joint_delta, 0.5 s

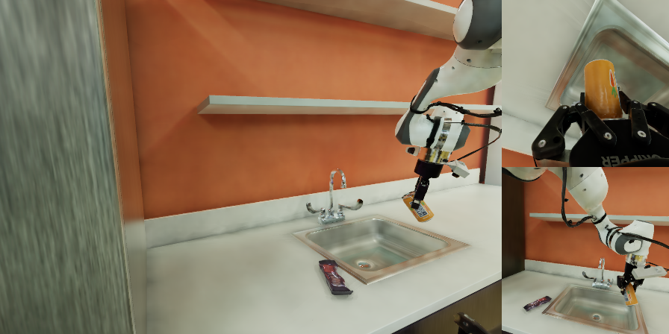R joints -38 27 -3 -107 19 141 -90, 531 -409 121, 23 5 -97, -54 84 -8, 57. Camera -54 463 398, 92 -36 -14, -37 -93 -3

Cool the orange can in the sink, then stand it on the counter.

R342605577651676437345459
